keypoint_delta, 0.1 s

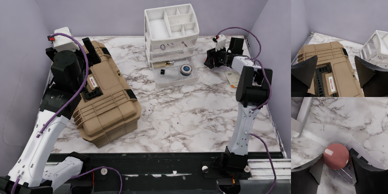R 359 929 748, -40 61 69, 88 3 48, 56. L -232 568 504, -17 8 98, 97 -18 19, 87. Camera 952, 0 87 49, 100 0 0

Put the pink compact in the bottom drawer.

R508443488537499523465495483 L500500500
